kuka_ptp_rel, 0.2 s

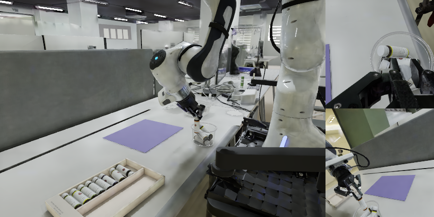R joints -1 8 17 -150 -48 122 -23, 337 -40 133, -16 -68 -72, -97 24 -1, 22. Camera 20 758 417, 50 -82 -28, -85 -52 0

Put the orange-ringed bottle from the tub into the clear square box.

PTP_REL {A1 0.33, A2 -3.42, A3 0.17, A4 -0.22, A5 2.34, A6 -1.80, A7 -2.93}
GRIP(0.0)
